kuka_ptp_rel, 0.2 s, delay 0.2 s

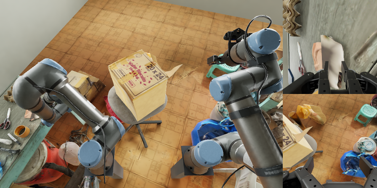R joints -72 -53 -113 -77 83 16, 368 -339 542, 47 1 -88, -1 -100 -1, 87. L joints -37 -145 -114 27 116 61, 402 793 35, -2 71 -71, 1 -71 -71, 27. Camera -162 19 1173, 50 2 -86, 0 -100 -2

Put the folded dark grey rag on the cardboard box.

L: PTP_REL {A1 2.02, A2 3.40, A3 1.67, A4 -11.29, A5 -5.02, A6 -0.15}
L: GRIP(27.1)
